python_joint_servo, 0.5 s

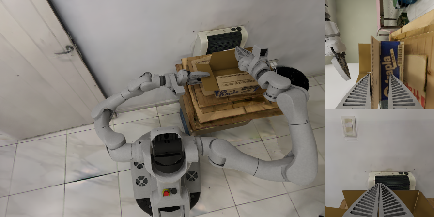R joints -158 -57 151 -122 132 -49 -15, 454 -407 1077, 95 7 -32, 7 -100 1, 0. L joints -8 35 49 -129 8 -3 -40, 383 -254 949, 11 -99 -13, 0 13 -99, 44. Camera -195 30 1735, 46 -3 -89, -8 -100 -1
right.servo_j([-2.757, -0.991, 2.643, -2.134, 2.312, -0.856, -0.263])
right.gripper.move(0.000)
left.servo_j([-0.141, 0.603, 0.856, -2.246, 0.148, -0.050, -0.693])
left.gripper.move(0.044)

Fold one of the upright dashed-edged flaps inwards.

right.servo_j([-2.738, -1.073, 2.603, -2.137, 2.284, -0.831, -0.342])
left.servo_j([-0.045, 0.626, 0.858, -2.257, 0.222, -0.101, -0.573])
left.gripper.move(0.017)
